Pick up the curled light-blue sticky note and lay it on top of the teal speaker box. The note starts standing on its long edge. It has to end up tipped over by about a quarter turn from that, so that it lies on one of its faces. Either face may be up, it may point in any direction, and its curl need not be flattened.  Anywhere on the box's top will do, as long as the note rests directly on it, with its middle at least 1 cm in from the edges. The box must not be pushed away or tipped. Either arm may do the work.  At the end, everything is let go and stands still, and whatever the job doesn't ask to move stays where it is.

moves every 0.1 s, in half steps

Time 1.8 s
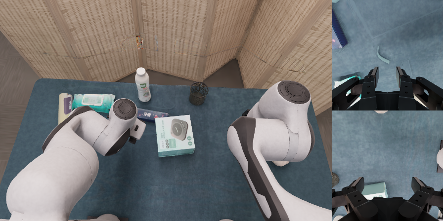C565 R569689310499600500495500400085e565604192 L450730330475596512463502407032e445596234

L511566527502510508500
L511558523500508506500
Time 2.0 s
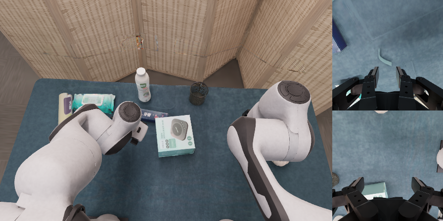C565 R569689310499600500495500400085e565604192 L450734331473595513460501408032e446596240

L507550520500506504500
L507542518500504504500
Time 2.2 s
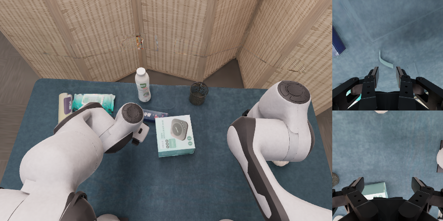C565 R569689310499600500495500400085e565604192 L450737332471595513459500409032e445597244

L507534516
L507530514502504502500
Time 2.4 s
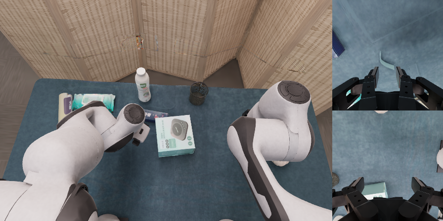C565 R569689310499600500495500400085e565604192 L451739332471595513458500409032e445597247

L507528514
L505528512502504502500
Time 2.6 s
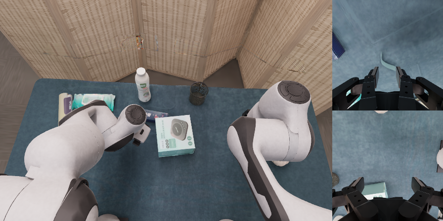C565 R569689310499600500495500400085e565604192 L451741333470594514457500410032e445598249

L505528510
L505522510
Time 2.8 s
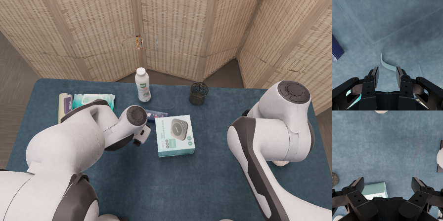C565 R569689310499600500495500400085e565604192 L451742333469594515456499410032e445598251

L506516508
L504512508
